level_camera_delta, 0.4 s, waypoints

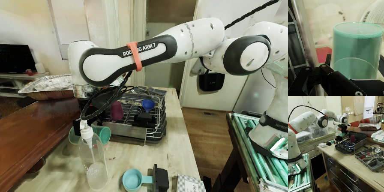R -192 353 348, 4 98 -18, -30 -16 -94, 74. Camera 458, 1 44 90, 100 -3 0

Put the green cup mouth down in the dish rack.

R519429505478484507461
